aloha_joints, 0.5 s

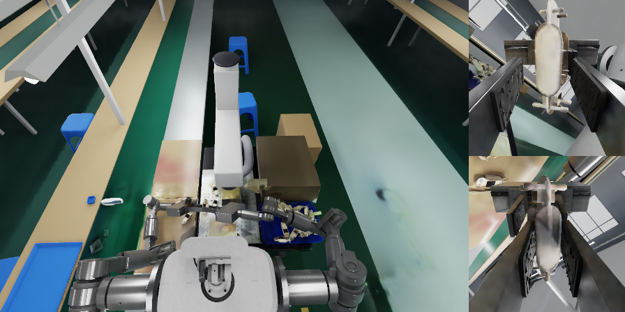R joints 151 -72 -153 -106 58 40 -130, 402 78 189, 31 90 -30, -64 43 64, 19. L joints -111 -104 75 -68 -94 113 42, 414 104 169, -24 -90 37, -64 43 63, 38. Camera -119 -42 1262, 63 -2 -78, -3 -100 0
[-1.929, -1.821, 1.308, -1.190, -1.634, 1.976, 0.741, 0.41, 2.638, -1.254, -2.668, -1.858, 1.012, 0.704, -2.261, 0.21]

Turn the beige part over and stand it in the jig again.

[-1.929, -1.821, 1.308, -1.190, -1.635, 1.976, 0.741, 0.31, 2.637, -1.258, -2.666, -1.863, 1.008, 0.704, -2.260, 0.18]
